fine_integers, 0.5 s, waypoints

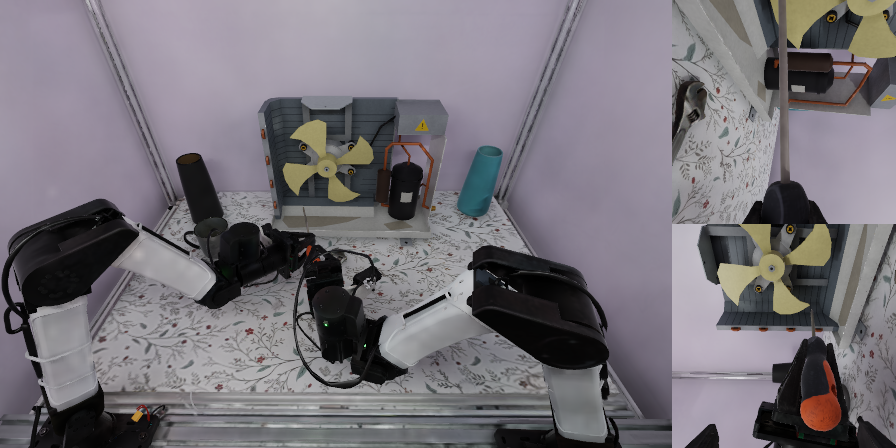R 269 20 179, 97 25 -2, -1 -5 -100, 81. L 376 52 144, 71 -68 -18, 14 -11 98, 24. Camera -176 -38 661, 77 4 -64, 4 -100 -1
26851,1962,17928,-13604,10110,-10472,8089,37551,5215,14354,16395,7093,5717,2433

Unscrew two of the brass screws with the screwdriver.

32153,2673,19078,-13069,10485,-10396,8042,38303,4357,19064,14869,6506,6283,0
